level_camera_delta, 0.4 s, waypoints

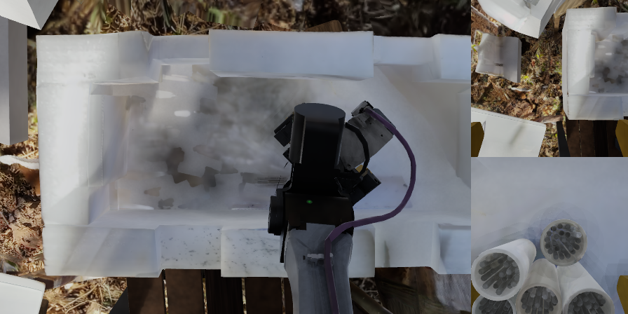R 110 849 -67, 29 92 26, 69 -1 -72, 92. L -313 480 -167, -2 88 48, 100 1 1, 93. Camera 869, -3 99 -10, 100 3 0

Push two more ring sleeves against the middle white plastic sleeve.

R502439506502487500501 L500500500
